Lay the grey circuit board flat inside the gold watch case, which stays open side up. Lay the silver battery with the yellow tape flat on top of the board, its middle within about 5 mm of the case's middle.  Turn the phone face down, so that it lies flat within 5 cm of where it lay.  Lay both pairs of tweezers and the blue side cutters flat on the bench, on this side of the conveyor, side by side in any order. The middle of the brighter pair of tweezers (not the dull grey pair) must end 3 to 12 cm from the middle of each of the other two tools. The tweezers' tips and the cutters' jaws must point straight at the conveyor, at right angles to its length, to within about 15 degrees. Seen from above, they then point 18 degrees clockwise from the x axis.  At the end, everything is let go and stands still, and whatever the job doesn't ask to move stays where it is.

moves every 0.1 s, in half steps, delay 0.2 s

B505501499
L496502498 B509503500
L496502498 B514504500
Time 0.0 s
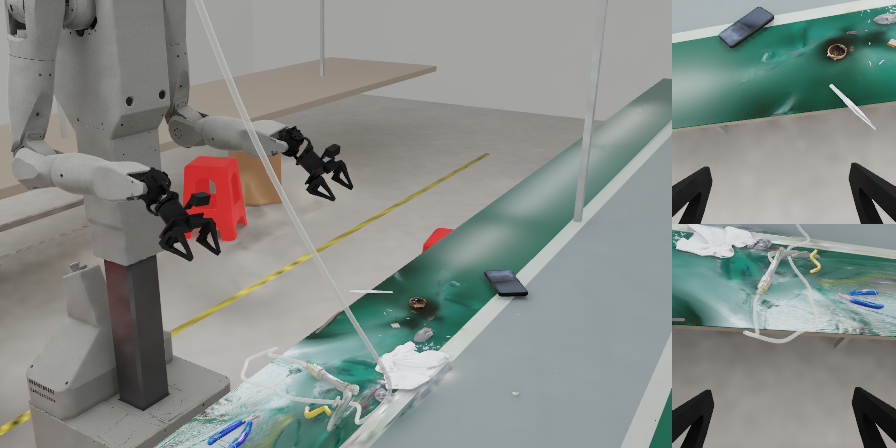C521 R421668639562559449446485417089e299639729 L501668757570560461442515420089e372639836 E500551

L498500497 B517506500
B518506500
B519507500
B519507500
B519507500
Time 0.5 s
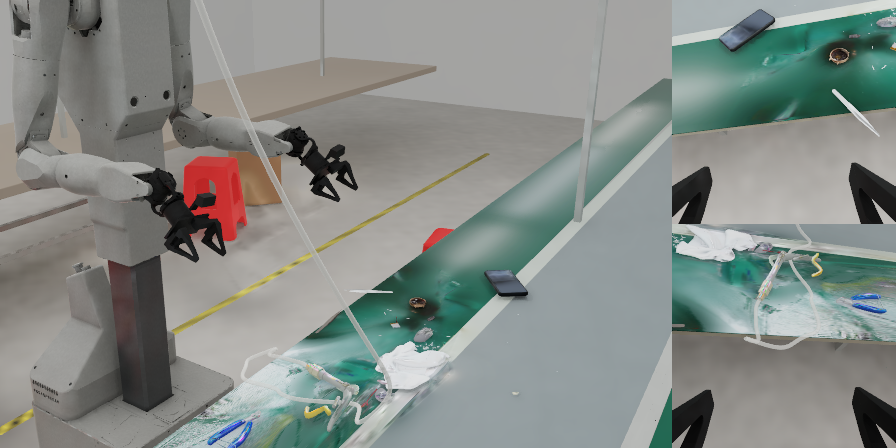C521 R425668637562559449446485417090e303639728 L505668755570560461442515420089e376639835 E500551

B519507500
B518507500
B518507500
B518507500
B518507500
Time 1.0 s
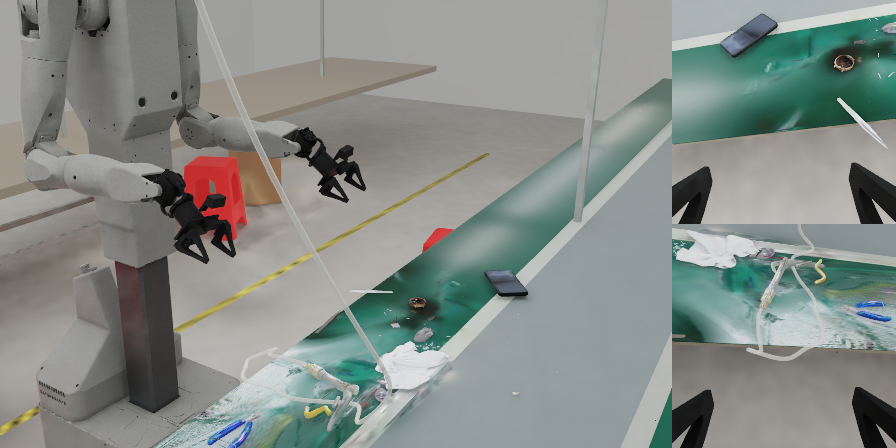C521 R431668636562559449446485417090e309639726 L511668754570560461442515420089e382639833 E500551

B518507499
B519508500
B519508500
B519508500
B519507500
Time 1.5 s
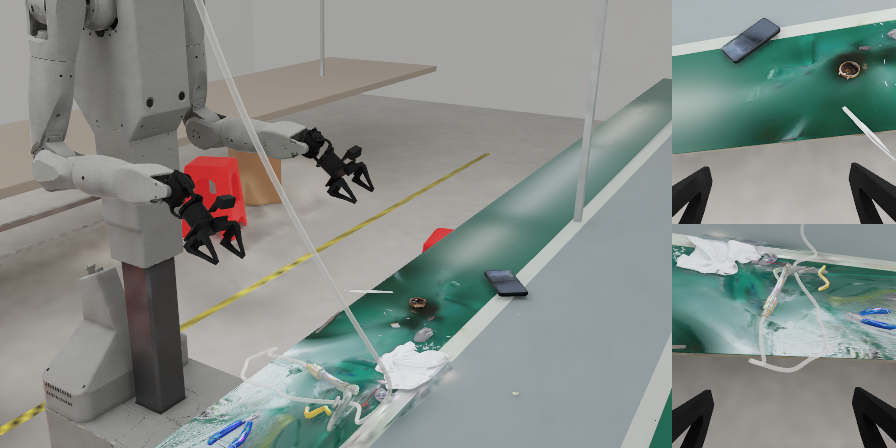C521 R437668634562559449446485417090e315639725 L517668752570560461442515420089e387639832 E500551

B518507500
B518507500
B518507500
B518507500
B519507500
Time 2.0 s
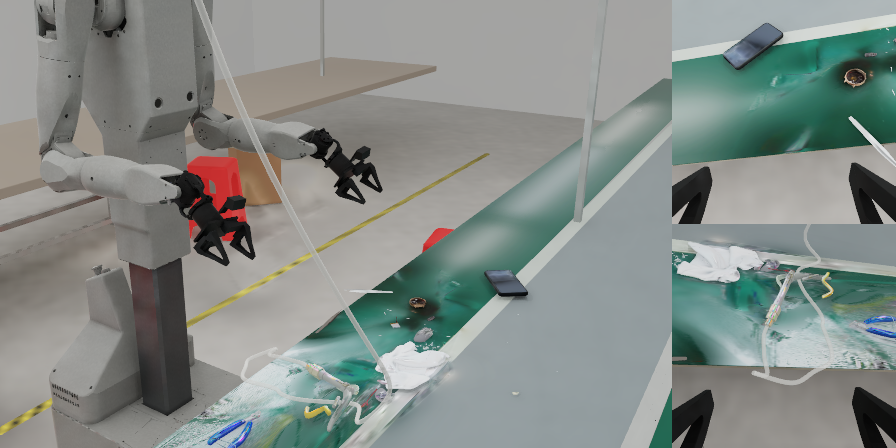C521 R443668632562559449446485417090e321639723 L523668750570560461442515420089e393639830 E500551

B519507500
B519507500
B518507500
B518507500
B518507500
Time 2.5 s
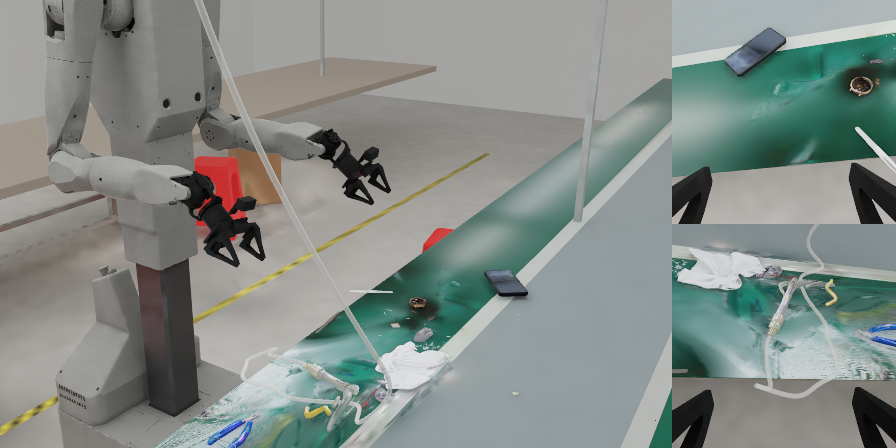C521 R449668630562559449446485417090e327639721 L529668748570560461442515420089e399639828 E500551

B518507500
B519507500
B519507500
B519508500
B519508500
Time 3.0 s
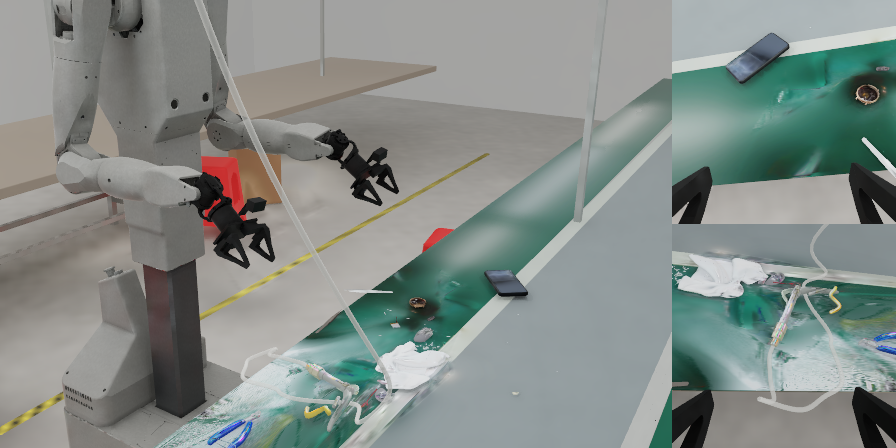C521 R455668629562559449446485417090e332639719 L535668747570560461442515420089e405639827 E500551

B518508500
B518507500
B518507500
B518507500
B519507500
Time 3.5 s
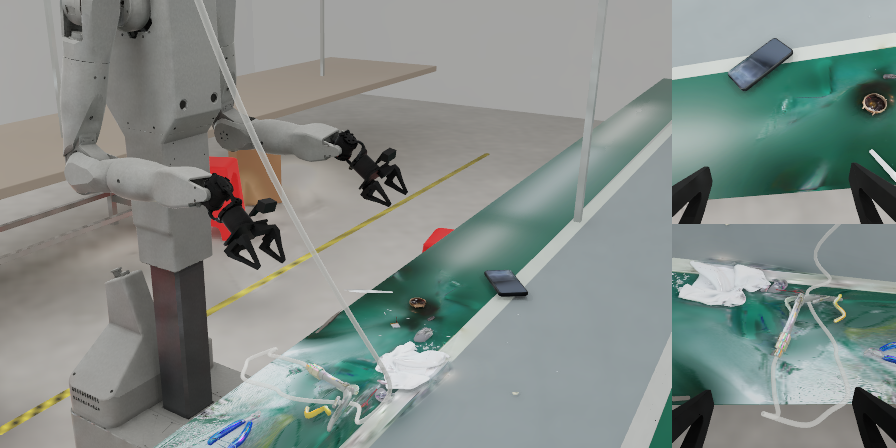C521 R461668627562559449446485417090e338639718 L541668745570560461442515420089e411639825 E500551

B519507500
B519507500
B519507500
B518507500
B518507500
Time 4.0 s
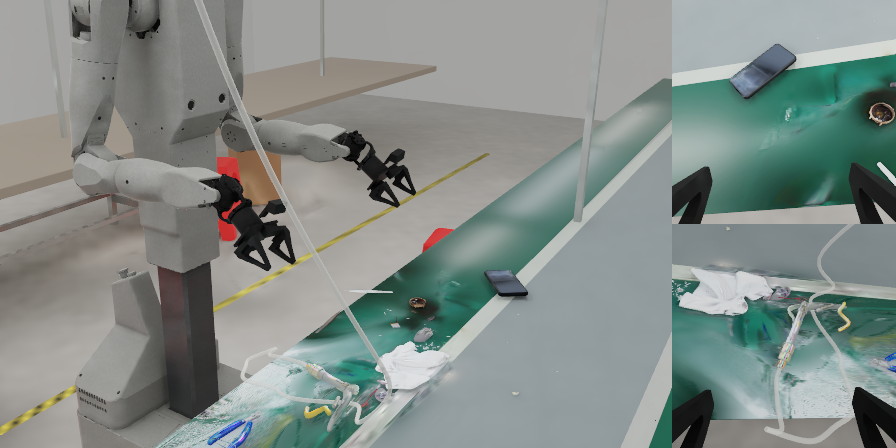C521 R467668625562559449446485417090e344639716 L547668743570560461442515420089e417639823 E500551

B518507500
B518507500
B518507500
B519507500
B519507500
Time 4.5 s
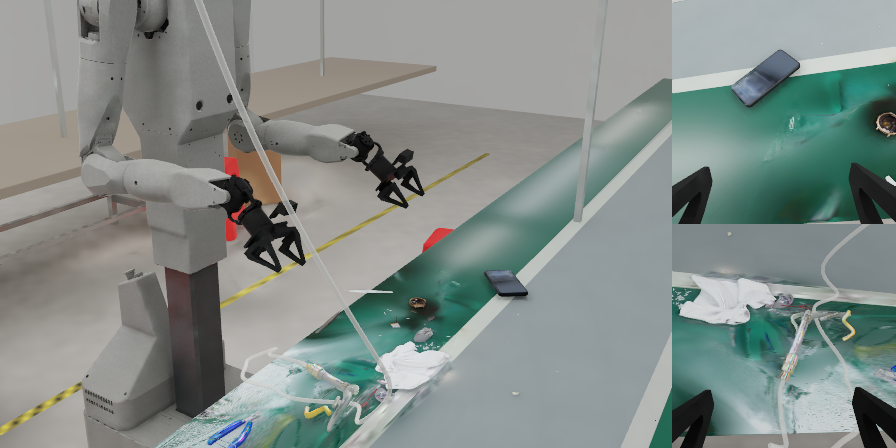C521 R472668624562559449446485417090e350639714 L552668742570560461442515420089e423639821 E500551

B519508500
B519508500
B518508500
B518507500
B518507500
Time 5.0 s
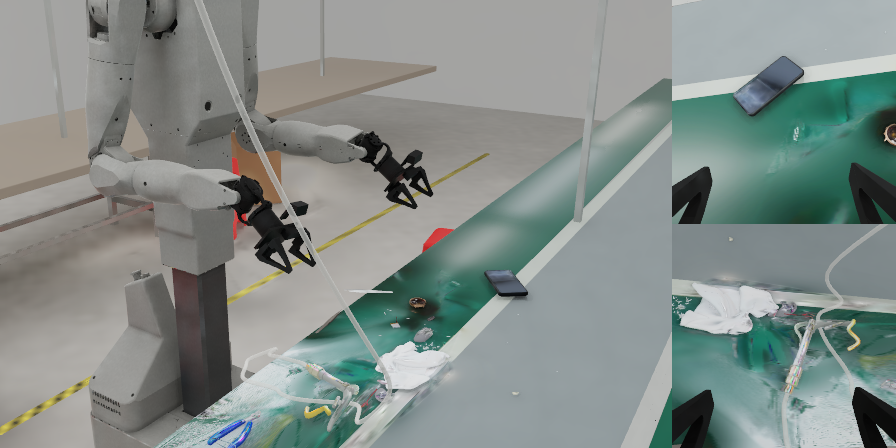C521 R478668622562559449446485417090e356639713 L558668740570560461442515420089e429639820 E500551

B518507500
B519507500
B519507500
B519507500
B519507500
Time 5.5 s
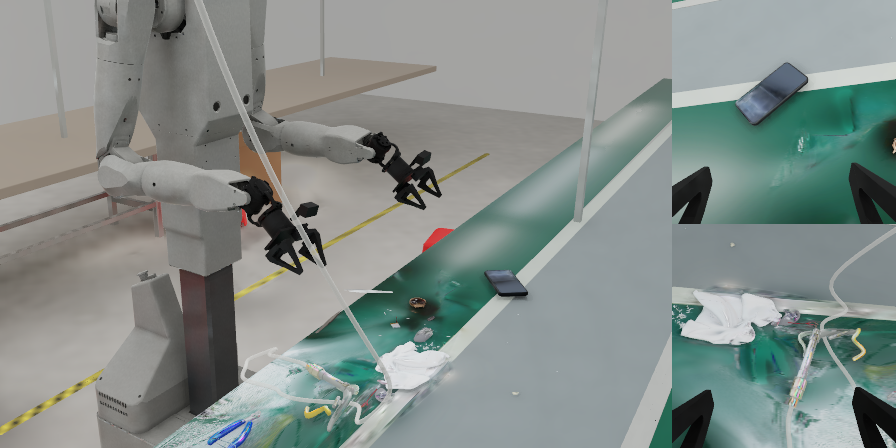C521 R484668620562559449446485417090e362639711 L564668738570560461442515420089e435639818 E500551

B518507500
B518507500
B518507500
B518507500
B519507500
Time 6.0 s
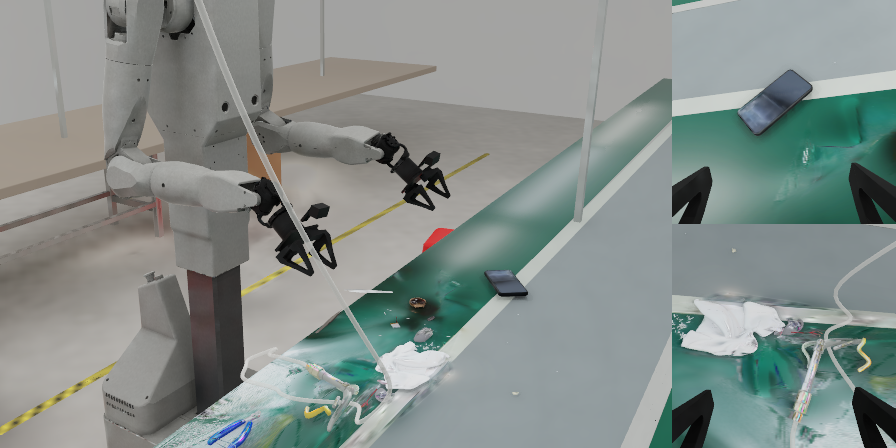C521 R490668619562559449446485417090e368639709 L570668737570560461442515420089e441639816 E500551

B519507500
B519508500
B518508500
B518508500
B518507500
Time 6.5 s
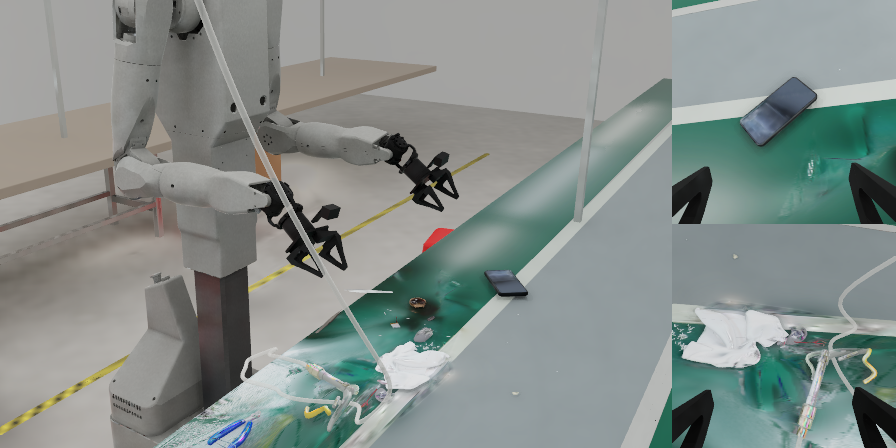C521 R496668617562559449446485417090e374639708 L576668735570560461442515420089e446639815 E500551

B518507500
B519507500
B519507500
B519507500
B519507500
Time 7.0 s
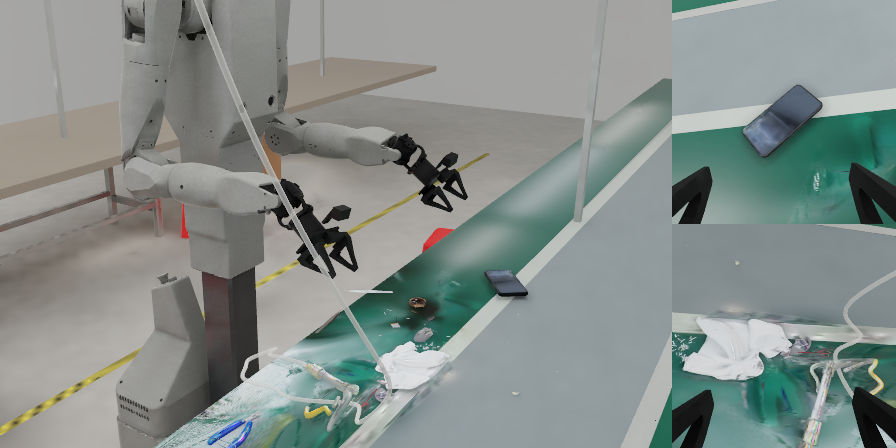C521 R502668615562559449446485417090e380639706 L582668733570560461442515420089e452639813 E500551

B518507500
B518507500
B518507500
B518507500
B519507500
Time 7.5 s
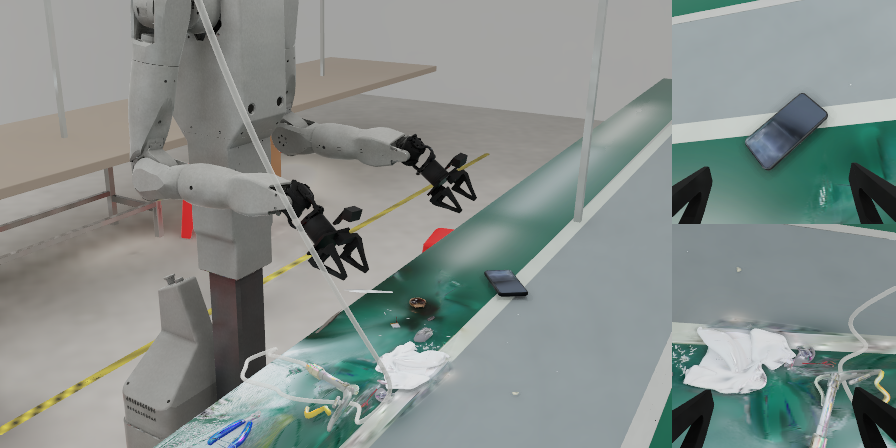C521 R508668614562559449446485417090e386639704 L588668732570560461442515420089e458639811 E500551

B519507500
B519507500
B519507500
B518507500
B518508500
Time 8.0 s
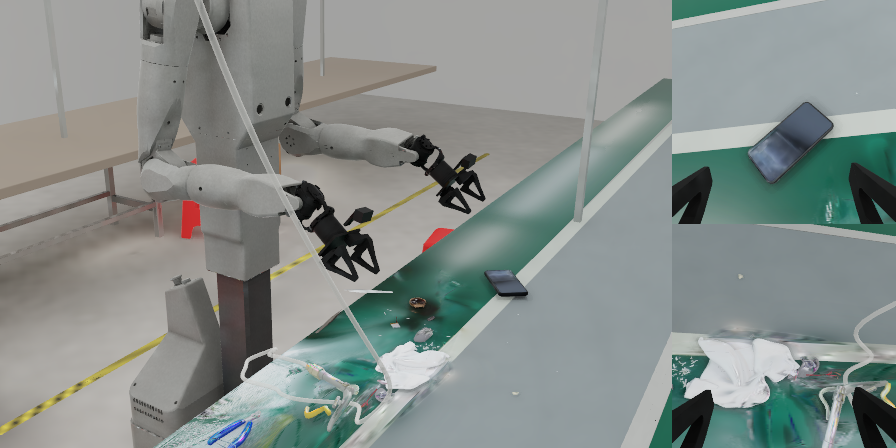C521 R514668612562559449446485417090e391639702 L594668730570560461442515420089e464639810 E500551

B518508500
B518508500
B519507500
B519507500
B519507500
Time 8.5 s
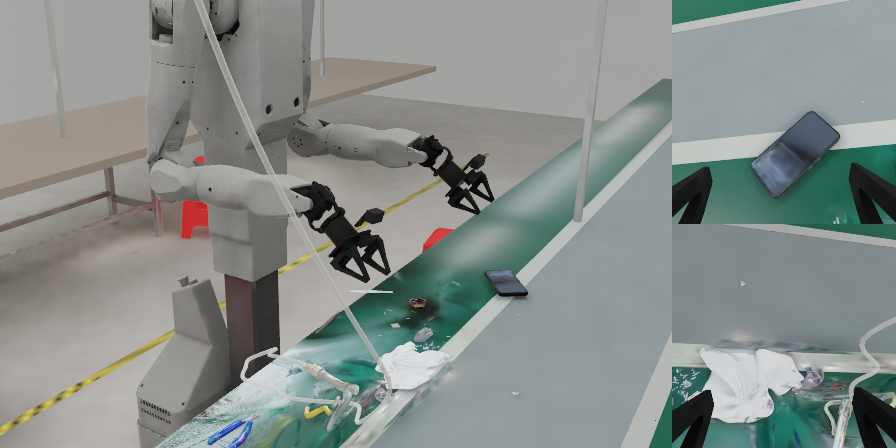C521 R520668610562559449446485417090e397639701 L600668728570560461442515420089e470639808 E500551

B518507500
B518507500
B518507500
B518507500
B519507500
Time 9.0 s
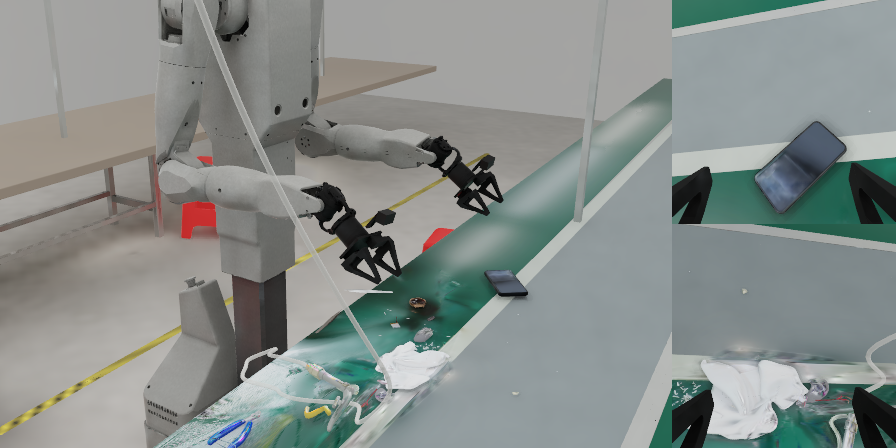C521 R526668608562559449446485417090e403639699 L605668727570560461442515420089e476639806 E500551

B519507500
B519507500
B518507500
B518507500
B518507500
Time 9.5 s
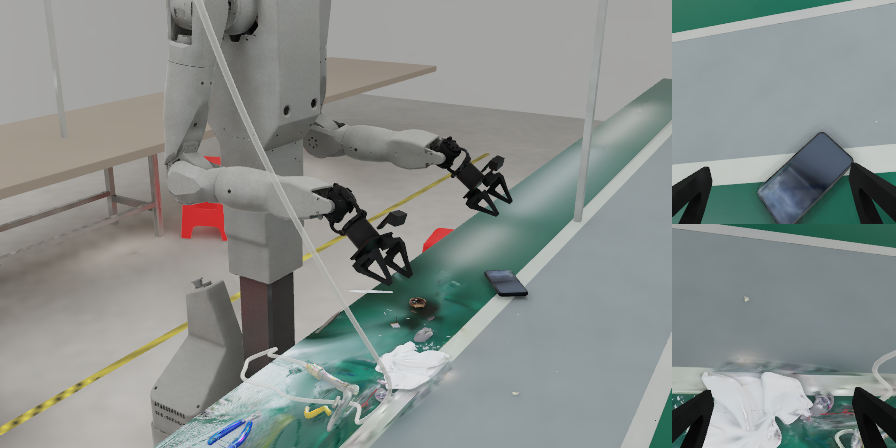C521 R531668607562559449446485417090e409639697 L611668725570560461442515420089e482639804 E500551

B518507500
B519508500
B519508500
B519508500
B519507500
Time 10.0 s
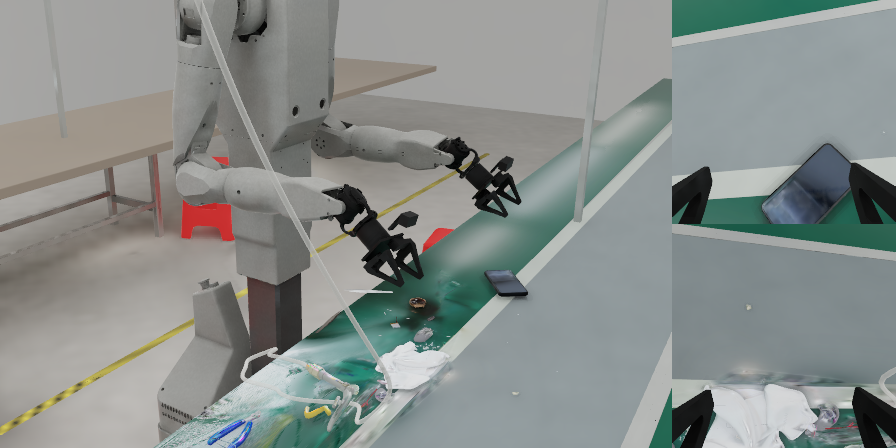C521 R537668605562559449446485417090e415639696 L617668723570560461442515420089e488639803 E500551

B518507500
B518507500
B518507500
B518507500
B519507500
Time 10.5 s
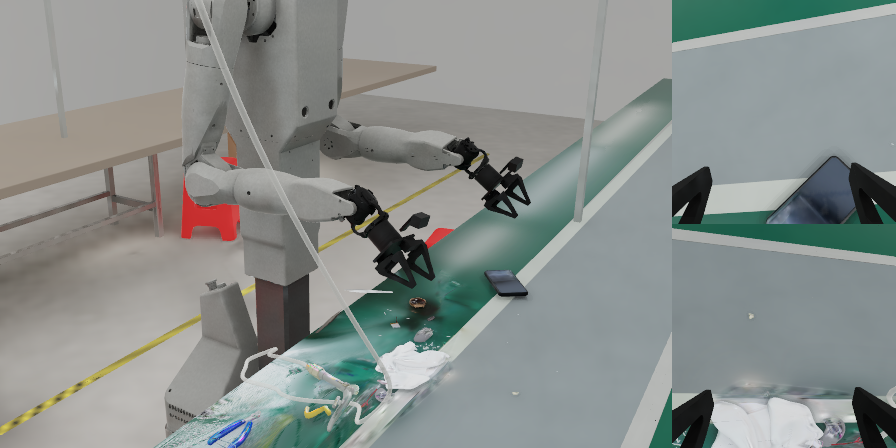C521 R543668603562559449446485417090e421639694 L623668721570560461442515420089e494639801 E500551

B519507500
B519507500
B518507500
B518507500
B518507500
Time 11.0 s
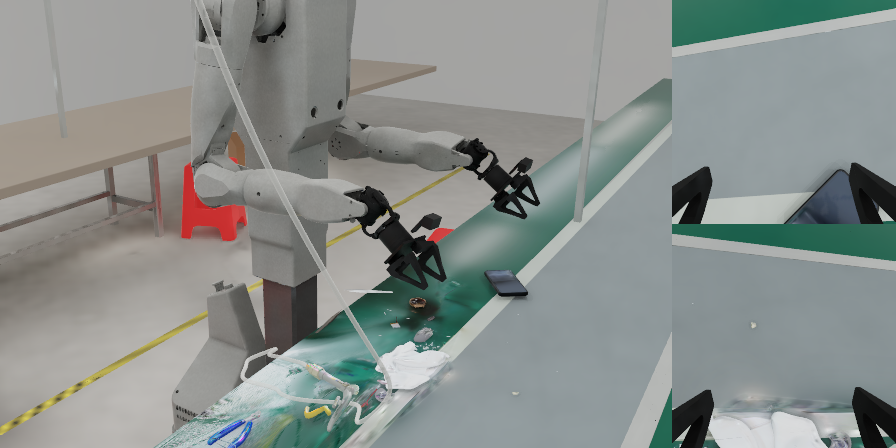C521 R549668602562559449446485417090e427639692 L629668720570560461442515420089e499639799 E500551

B518507500
B519507500
B519507500
B519507500
B519508500
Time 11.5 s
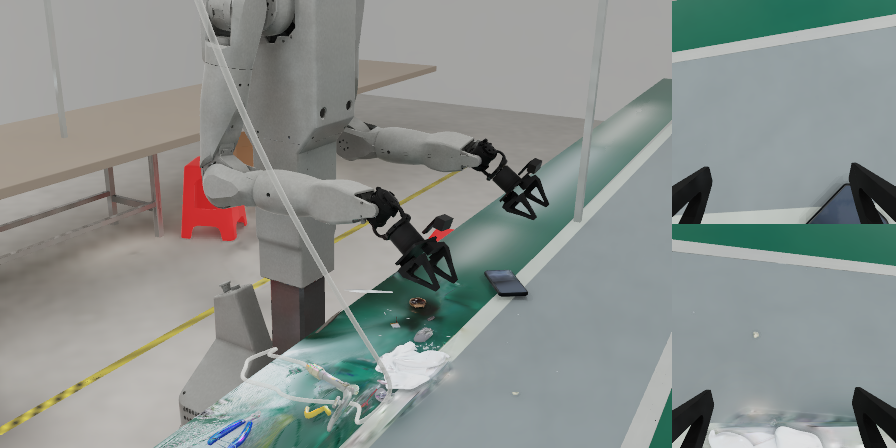C521 R555668600562559449446485417090e433639691 L635668718570560461442515420089e505639798 E500551

B518508500
B518508500
B518507500
B518507500
B519507500
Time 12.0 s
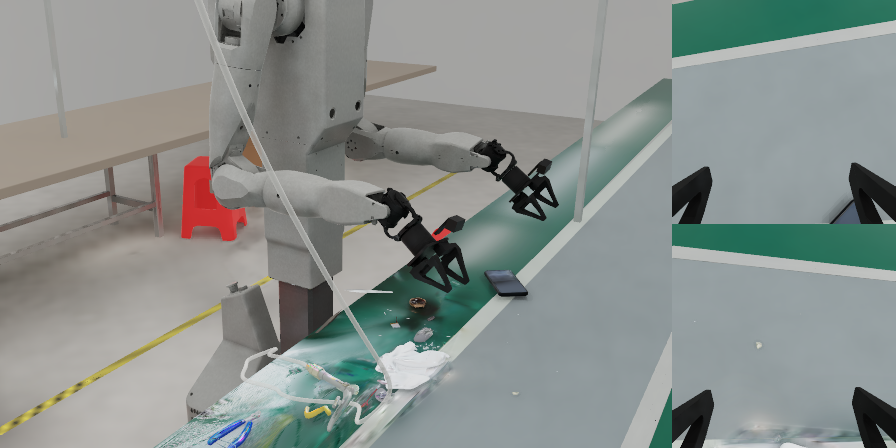C521 R561668598562559449446485417090e439639689 L641668716570560461442515420089e511639796 E500551

B519507500
B519507500
B518507500
B518507500
B518507500
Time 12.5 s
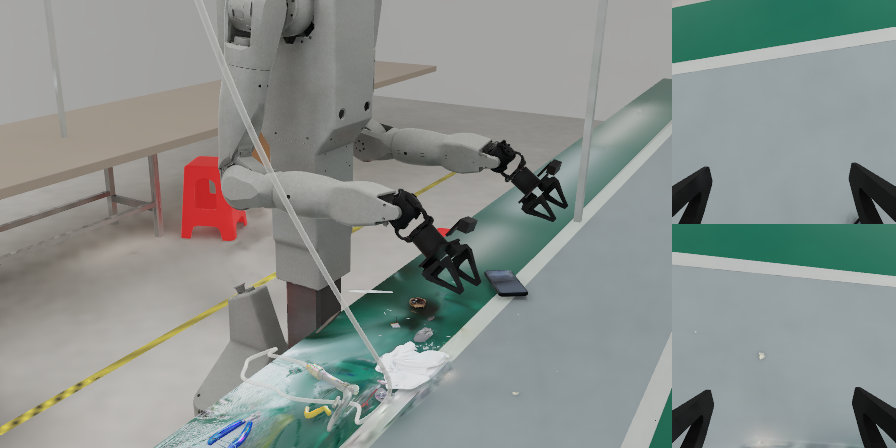C521 R567668597562559449446485417090e444639687 L647668715570560461442515420089e517639794 E500551

B518507500
B519507500
B519507500
B519507500
B519507500
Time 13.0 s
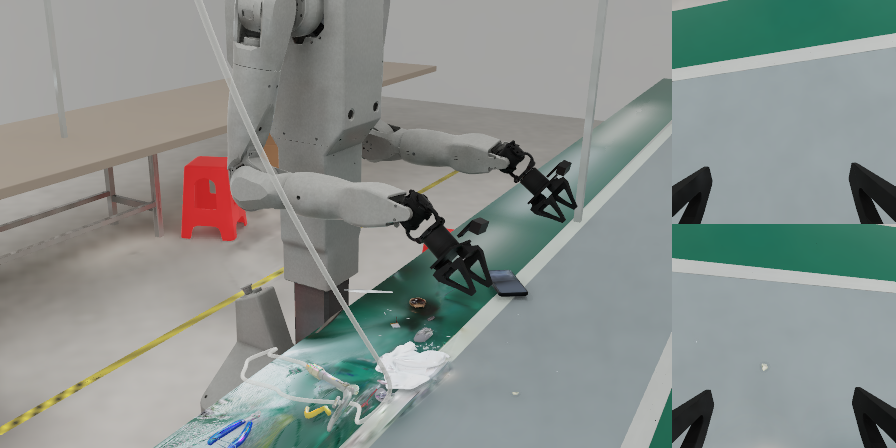C521 R573668595562559449446485417090e450639686 L653668713570560461442515420089e523639793 E500551

B518508500
B518508500
B518508500
B514506500
B509504500
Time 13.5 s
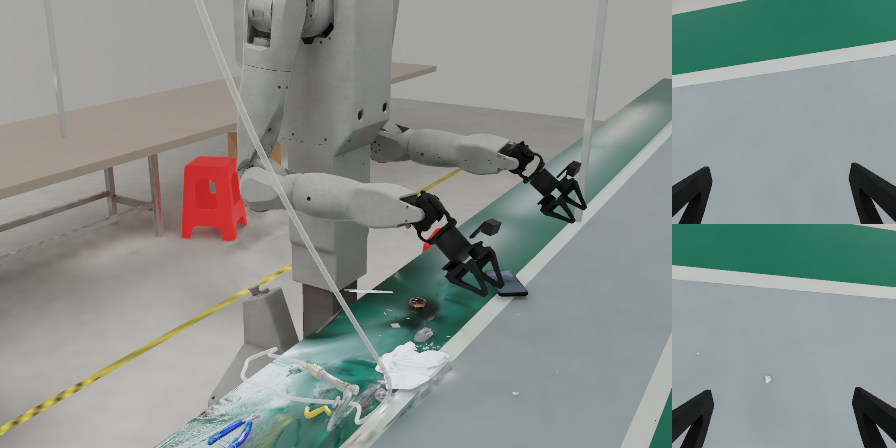C521 R579668593562559449446485417090e456639684 L659668711570560461442515420089e529639791 E500551

B505502500
hold
hold
hold
hold
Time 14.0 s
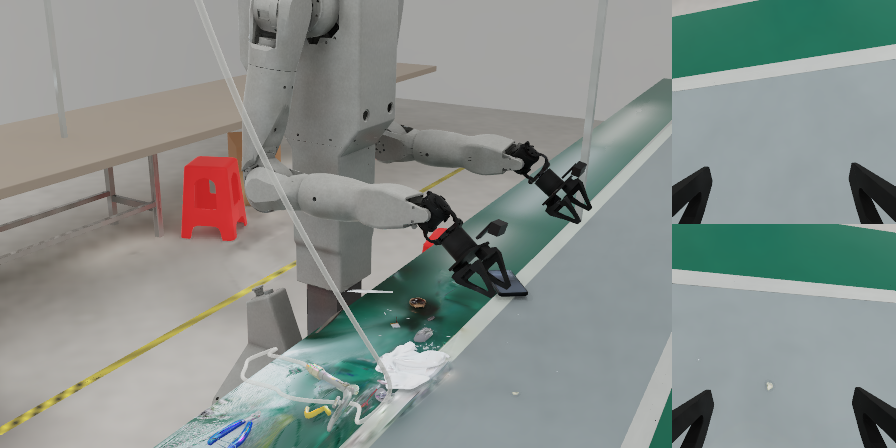C521 R581668592562559449446485417090e458639683 L661668711570560461442515420089e532639790 E500551

R497500502
R492500506501496502500
R477500513504492502500
R463500517505488504500
R436510524506482508500
R417516524507478510500
R389520517507472514482
R368524512510468518482
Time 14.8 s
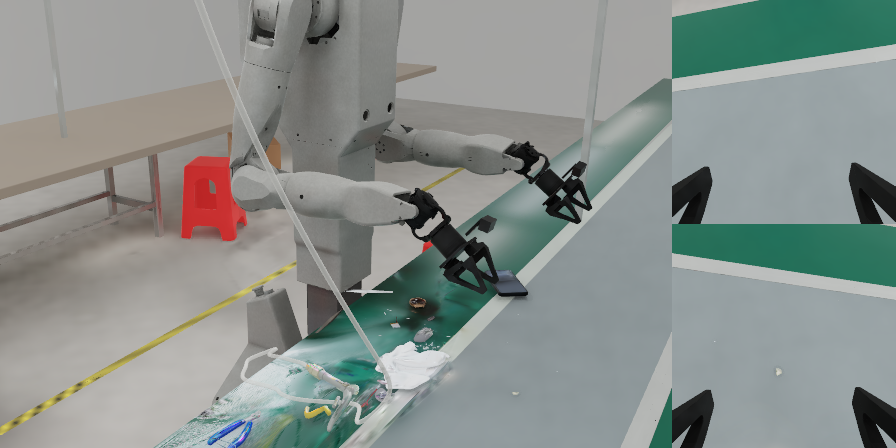C521 R575667597567562459456488411090e448637680 L661668710570560461442515420089e532639790 E500551

R344530504509458520491e335424413
R320536498508452523500e324398399
R290546489510440529500e316364380
R282548485508438530500e328352380
R297542482507442529500e353358389
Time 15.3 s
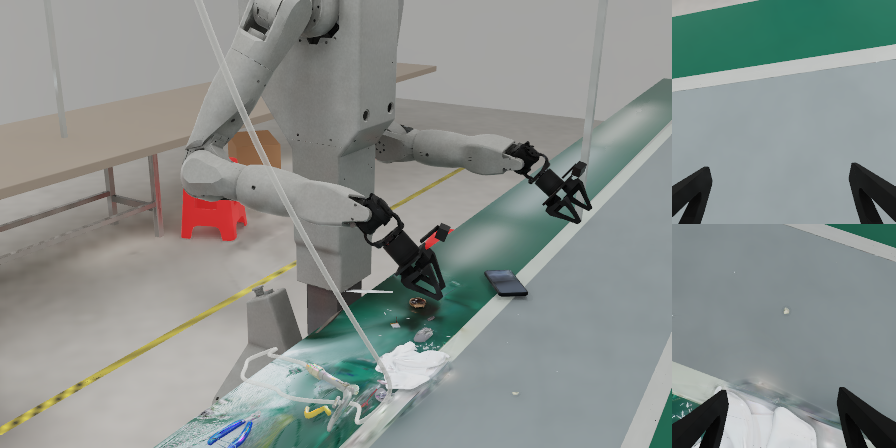C521 R549672599567571480480491402070e421627667 L661668710570560461442515420089e532639790 E500551

R291548472507440532500e368350386
R308546470504444531500e393364398
R281554457505434535500e404348389
R257562437500426539500e422342381
R236570415496420544500e443346379
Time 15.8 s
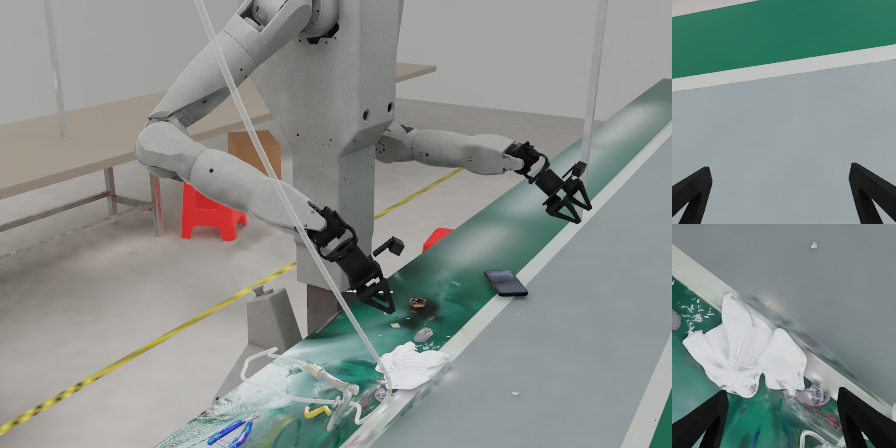C521 R522679597560580502511494401070e401608652 L661668710570560461442515420089e532639790 E500551

R231576394491416544500e470360380
R230578375489412544500e494380384
R253574358485416542500e518410391
R277570351482424538500e537440405
R332552358483442528500e547476430
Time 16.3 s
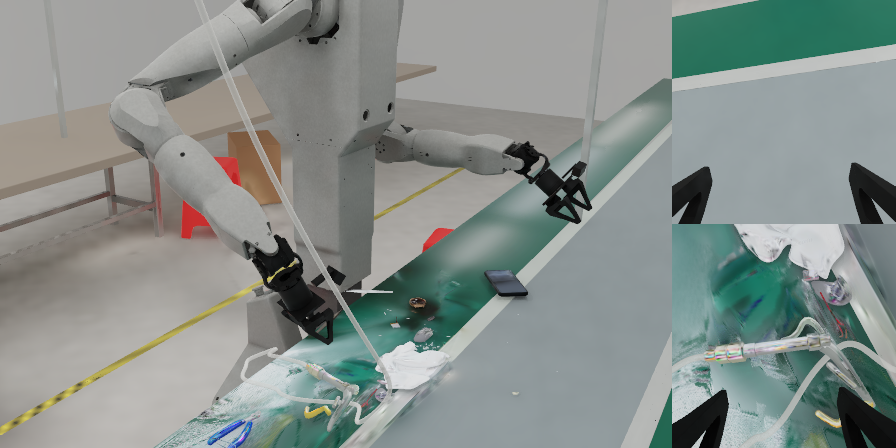C521 R484692584538590520554496416070e393589635 L661668710570560461442515420089e532639790 E500551

R417516392487468513500e537496458
R466508414491478504500
R482510445494486502500
R471520442493486504500
R465526437492482503500
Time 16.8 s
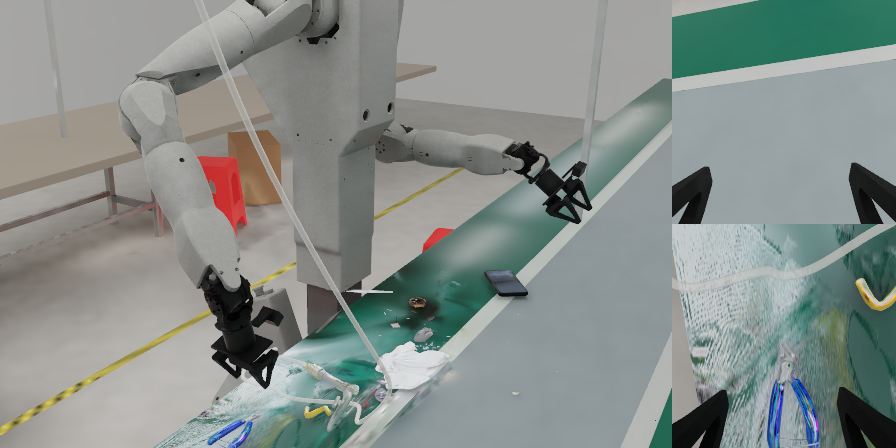C521 R455703561514597521582500442070e401585623 L661668710570560461442515420089e532639790 E500551

R469530439492486503500
R482524445493492500500
R493522461
R497522478
R501522490
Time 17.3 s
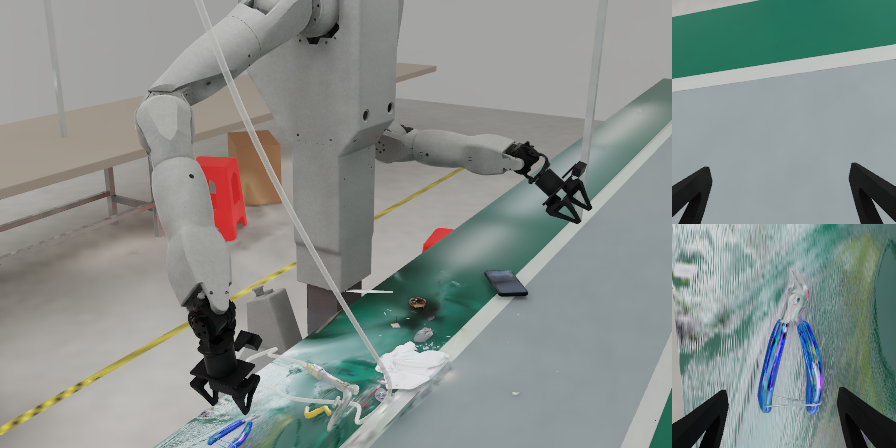C521 R446709548509598517588500453070e409591621 L661668710570560461442515420089e532639790 E500551

R503520498
R504516499
R504514499
R503510501e512500492
R503508501e508496490
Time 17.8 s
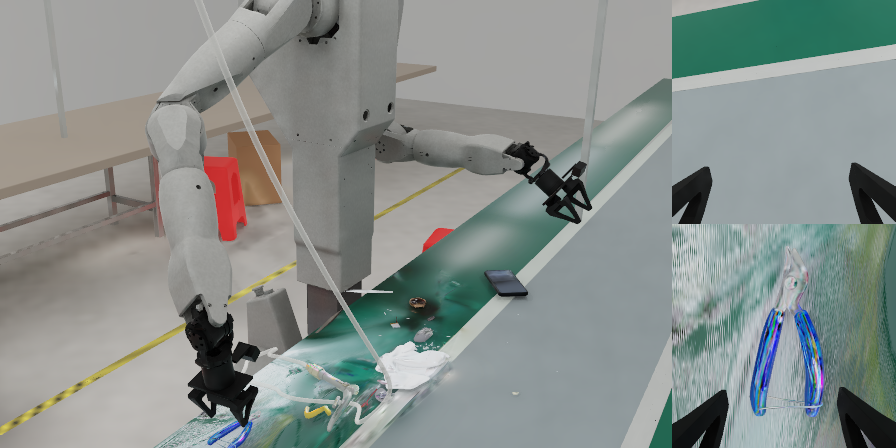C521 R446714546509598517588500452070e415595621 L661668710570560461442515420089e532639790 E500551

R501500494
R499492488
R501492490
R501496494
hold
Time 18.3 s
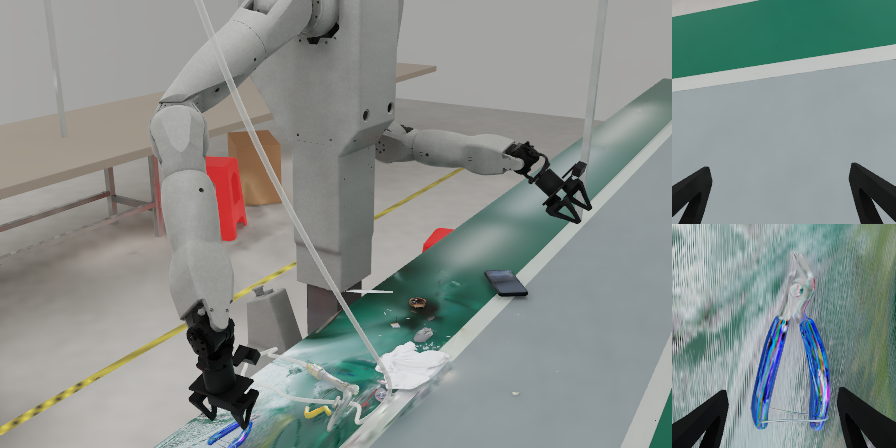C521 R445716547509598517588500453070e416596620 L661668710570560461442515420089e532639790 E500551

hold
R503500501
R504500502
R508506504
R511510509
R511518509
R513524508
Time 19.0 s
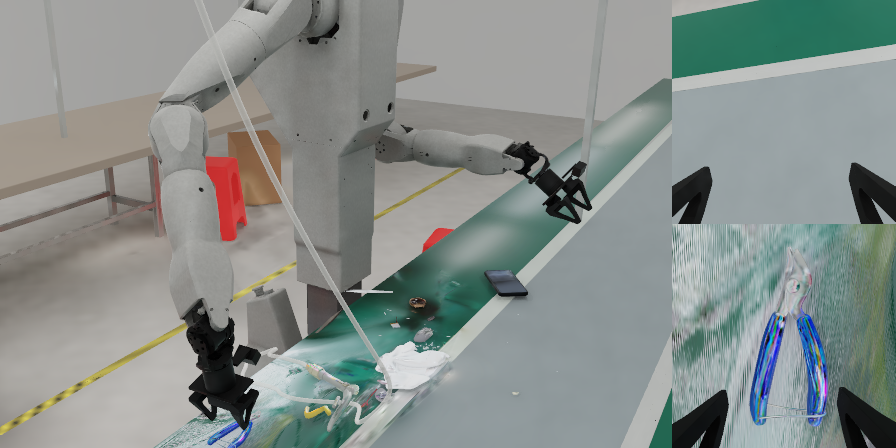C521 R446715546509598517588500452070e416596620 L661668710570560461442515420089e532639790 E500551

R510528508
R503530505
R502526503
R504520502
R504512502e514502493
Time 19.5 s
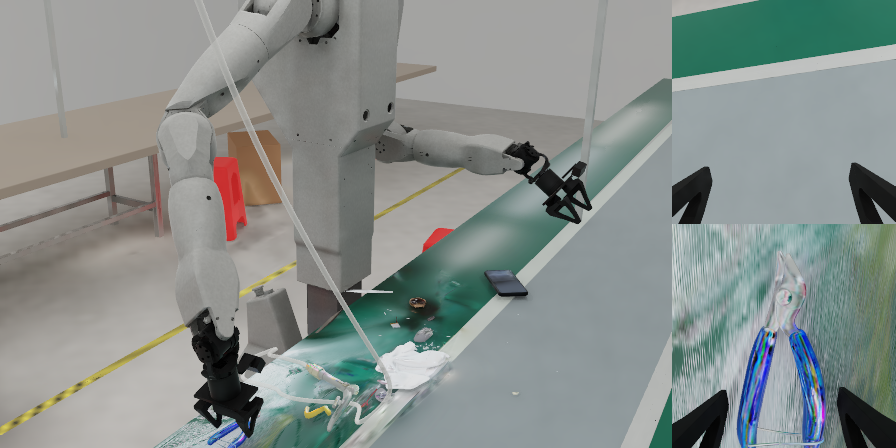C521 R448721547509598516588500452070e420599621 L661668710570560461442515420089e532639790 E500551

R501506502e509496492
R500502500501500502468
R503502501500502500468
R504502499499502498481
R503500501499500498481
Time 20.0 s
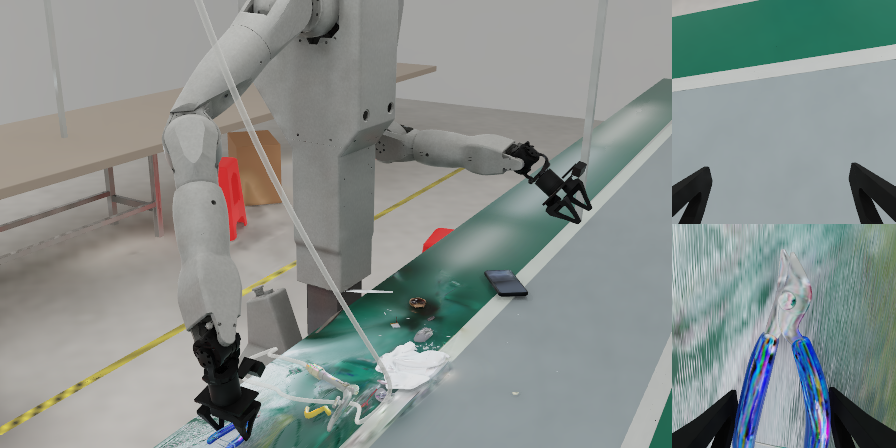C521 R447723548508598517588501453058e422600620 L661668710570560461442515420089e532639790 E500551

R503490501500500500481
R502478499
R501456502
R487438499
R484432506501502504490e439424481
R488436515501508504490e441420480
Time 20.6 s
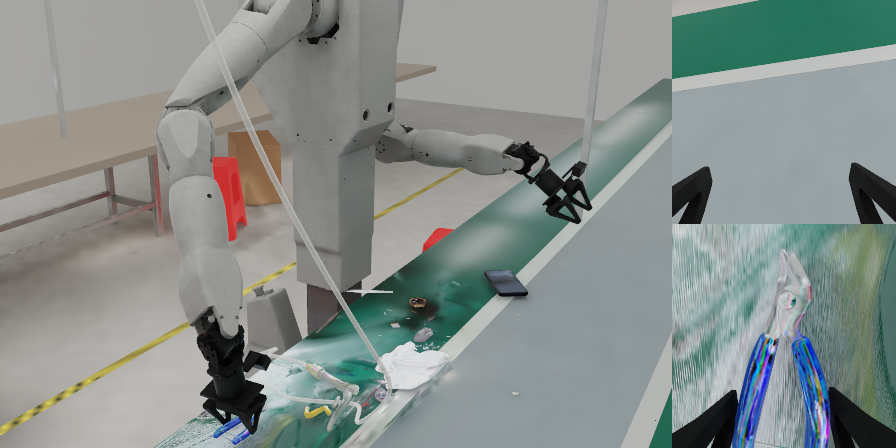C521 R451718548511598517587499451058e418596619 L661668710570560461442515420089e532639790 E500551

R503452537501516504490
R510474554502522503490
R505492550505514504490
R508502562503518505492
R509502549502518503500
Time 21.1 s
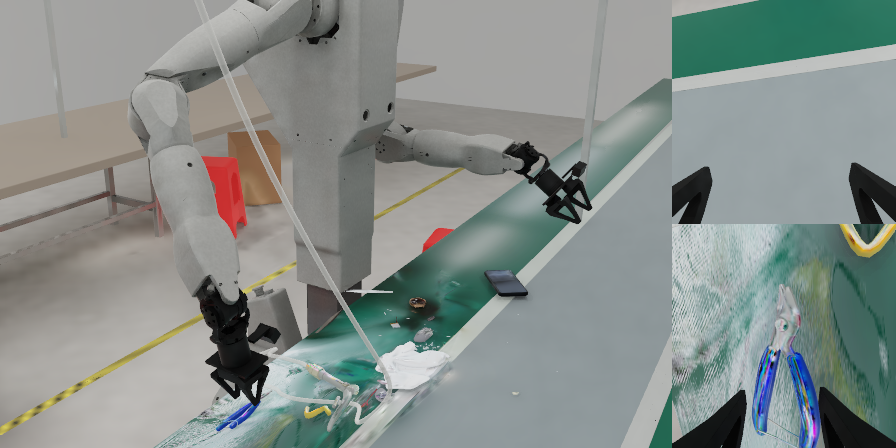C521 R454706553514598514579497439041e406582617 L661668710570560461442515420089e532639790 E500551

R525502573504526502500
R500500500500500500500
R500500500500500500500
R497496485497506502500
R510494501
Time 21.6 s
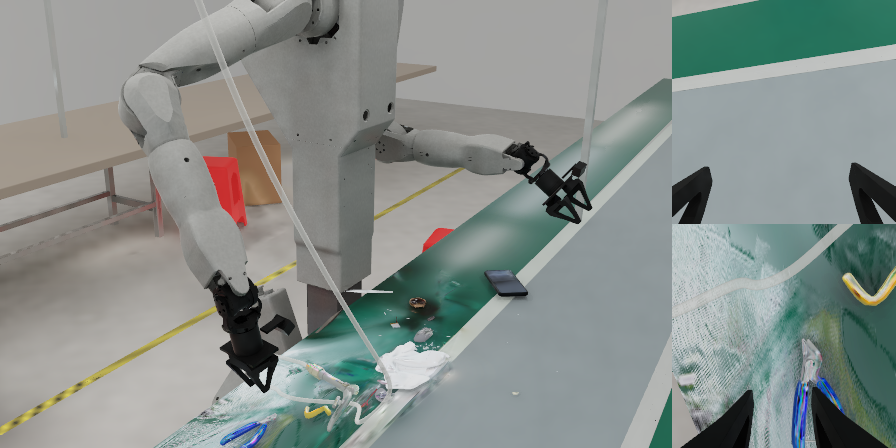C521 R457707562515598513570498429037e401579619 L661668710570560461442515420089e532639790 E500551

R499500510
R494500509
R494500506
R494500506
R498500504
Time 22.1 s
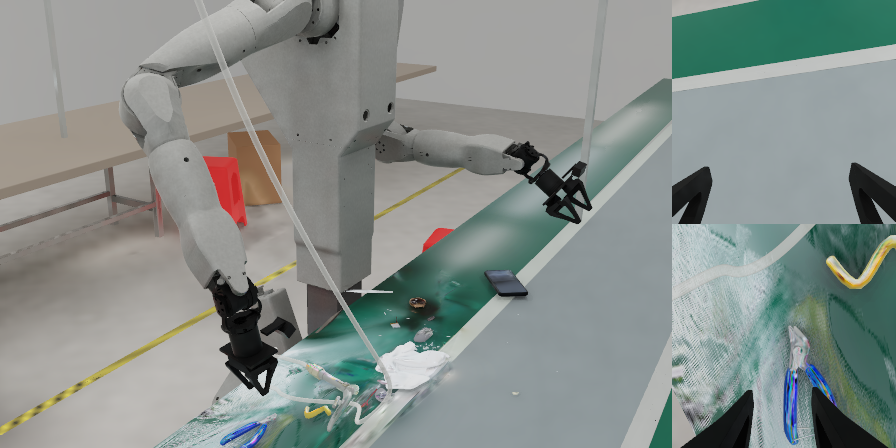C521 R458706560516598510568497427037e401579619 L661668710570560461442515420089e532639790 E500551

hold
hold
R498502497503498501534
R496504491503494501534
R493512471500488500520
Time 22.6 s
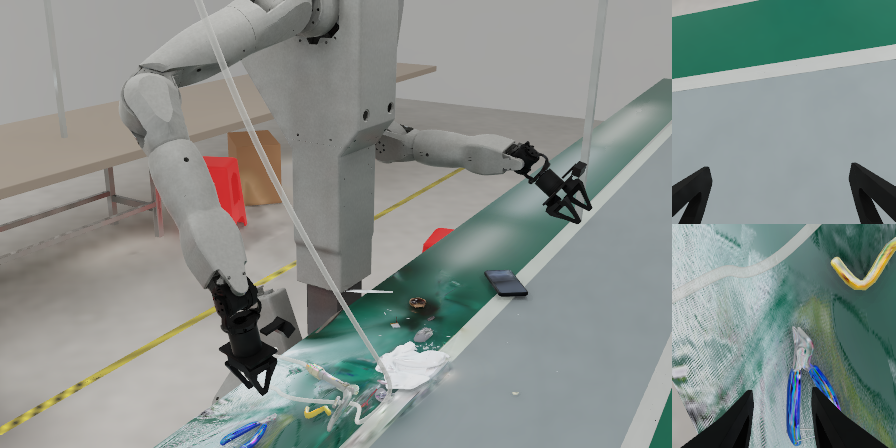C521 R458706561515598512569498427044e402580619 L661668710570560461442515420089e532639790 E500551

R493514454500482500500
R495518450502480499500
R506512462501488497500
R507516464499490498500
R505512475500490500500
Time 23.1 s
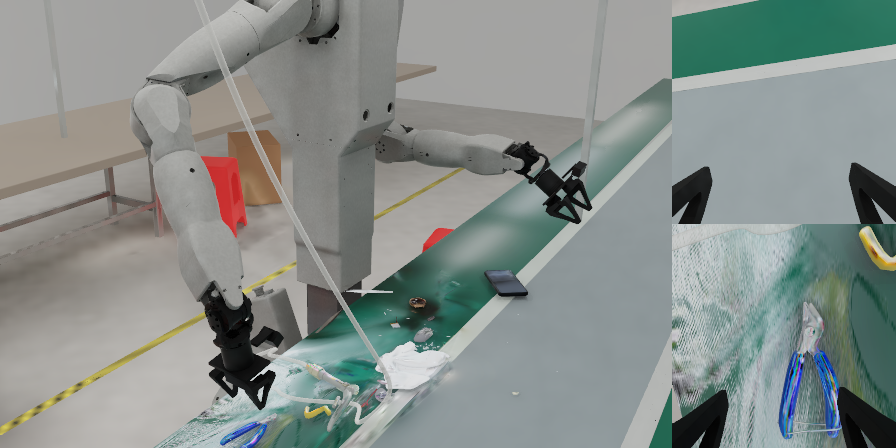C521 R454710554512598516579501438070e407585618 L661668710570560461442515420089e532639790 E500551

R502518477500494500500
R504520478502492499500
R505520482
R512516492
R511510498
